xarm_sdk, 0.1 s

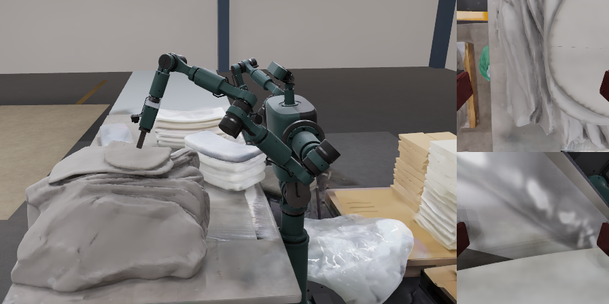R 86 -533 34, 4 35 -94, -57 78 26, 85. L 585 273 498, 35 -1 -94, -3 -100 0, 85. Camera 441 1714 971, -10 -93 -34, -99 11 0
right.set_servo_cartesian([85.9, -533.0, 34.5, 164.2, 13.5, -147.4])
right.set_gripper_position(844)
left.set_servo_cartesian([584.9, 272.5, 497.6, 179.8, -20.4, -1.4])
left.set_gripper_position(838)

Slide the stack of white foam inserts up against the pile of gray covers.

right.set_servo_cartesian([95.9, -525.0, 34.5, 164.1, 13.4, -147.5])
right.set_gripper_position(850)
left.set_gripper_position(846)
